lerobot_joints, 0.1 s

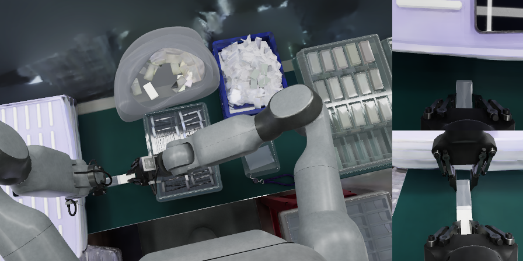R joints 6 74 -90 92 65 -19 2, 300 203 15, -1 63 -78, 100 1 -1, 18. L joints 133 70 -29 -111 110 -7 3, 299 281 21, 0 1 -100, 100 0 0, 31. Camera 171 -5 1231, 19 -4 -98, -21 -98 0
{"right_j1.pos": 6.5, "right_j2.pos": 74.4, "right_j3.pos": -90.2, "right_j4.pos": 92.4, "right_j5.pos": 65.4, "right_j6.pos": -18.8, "right_j7.pos": 1.6, "right_grip.pos": 20, "left_j1.pos": 133.4, "left_j2.pos": 69.8, "left_j3.pos": -29.0, "left_j4.pos": -110.7, "left_j5.pos": 110.5, "left_j6.pos": -6.9, "left_j7.pos": 2.8, "left_grip.pos": 34}

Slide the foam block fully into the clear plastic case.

{"right_j1.pos": 6.3, "right_j2.pos": 74.7, "right_j3.pos": -90.0, "right_j4.pos": 92.1, "right_j5.pos": 65.5, "right_j6.pos": -19.0, "right_j7.pos": 1.6, "right_grip.pos": 5, "left_j1.pos": 133.4, "left_j2.pos": 69.8, "left_j3.pos": -29.0, "left_j4.pos": -110.7, "left_j5.pos": 110.5, "left_j6.pos": -6.9, "left_j7.pos": 2.8, "left_grip.pos": 21}
